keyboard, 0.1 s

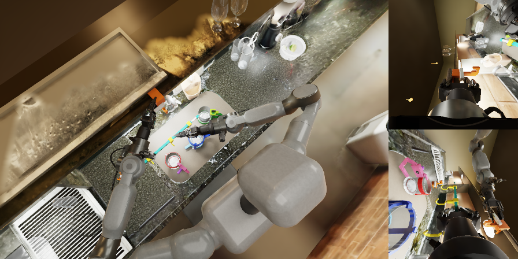R -93 1062 288, -98 -1 -21, 1 -100 1, 12. L -161 850 379, 29 0 96, -1 100 0, 46. Camera 1272, 0 96 29, 100 0 0

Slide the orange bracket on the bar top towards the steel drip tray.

R> x12 L> a1 w1 x46
